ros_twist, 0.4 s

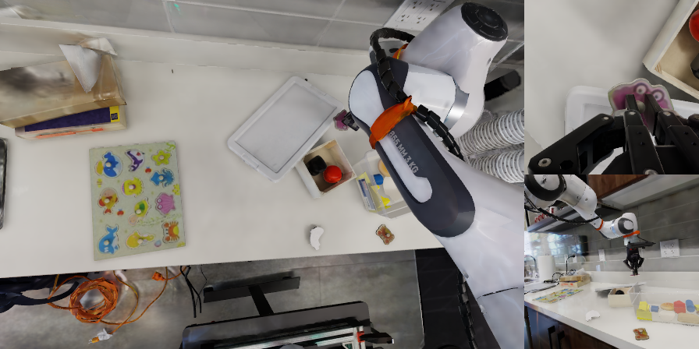R 694 -139 144, 2 -3 -100, -82 57 -3, 12. Camera 454 200 700, 16 -17 -97, -4 -99 17

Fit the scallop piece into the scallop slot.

twist: {linear: {x: -0.098, y: 0.258, z: -0.040}, angular: {x: -0.07, y: -0.02, z: -1.06}}
gripper: {position: 0.000}
